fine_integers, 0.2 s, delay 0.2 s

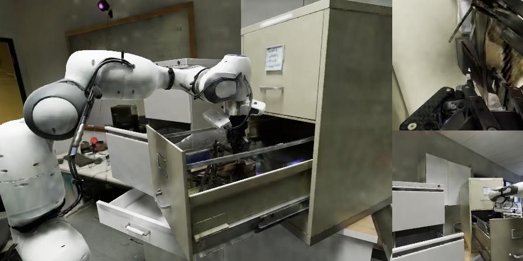R 525 -262 304, 17 7 -98, 59 79 16, 35. Camera -168 -551 589, 81 54 -24, 54 -84 -5
52544,-26242,30434,9605,28355,1839,3455

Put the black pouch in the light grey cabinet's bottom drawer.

52897,-26257,30024,10024,27946,2234,3506
